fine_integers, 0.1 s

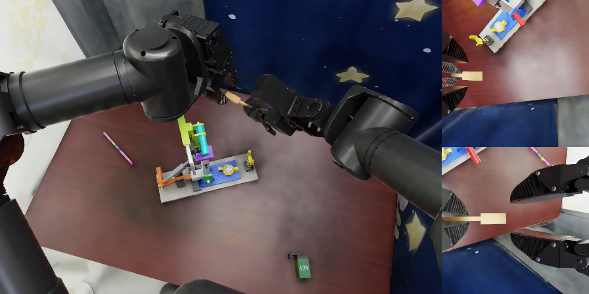R 530 42 247, 32 63 -71, 95 -19 25, 6. L 525 103 306, 20 -22 -95, 95 -19 24, 30. Camera 148 14 969, 35 9 -93, 26 -97 0
53040,4242,24670,-19857,-17934,-10269,569,52530,10295,30571,22169,17759,259,3019

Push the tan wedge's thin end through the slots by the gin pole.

53040,4247,24675,-19818,-17944,-10288,0,53113,9865,28779,22184,17747,404,3102
